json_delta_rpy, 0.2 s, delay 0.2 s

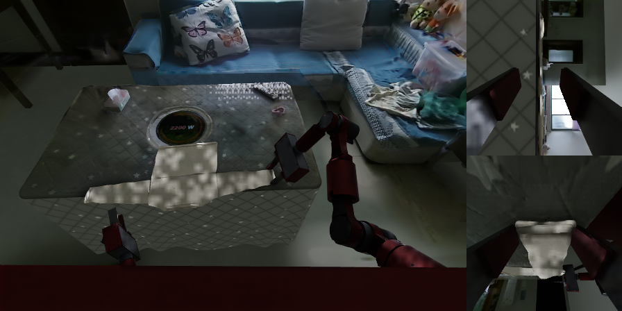R 563 -148 19, -7 46 -89, -99 -13 1, 62. L 399 395 7, 88 48 1, -1 0 100, 46. Base. Head 0 52. Camera 94 0 722, 62 0 -78, 0 -100 0

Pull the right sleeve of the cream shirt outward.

{"right": {"position": {"x": 1.6, "y": -1.2, "z": 0.4}, "rotation": {"roll": 0.3, "pitch": -0.5, "yaw": 0.7}, "grip": 0.23}, "left": {"position": {"x": -0.3, "y": 0.2, "z": 0.4}}}
